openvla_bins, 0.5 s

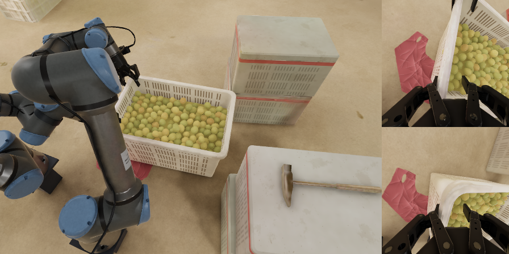R -279 -196 1107, 38 73 57, 92 -23 -32, 57. L -331 -21 978, 36 21 91, 92 -22 -32, 57. Camera 1073, 0 -57 -82

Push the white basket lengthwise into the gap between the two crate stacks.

123 130 131 128 128 128 164 126 129 129 127 125 129 164
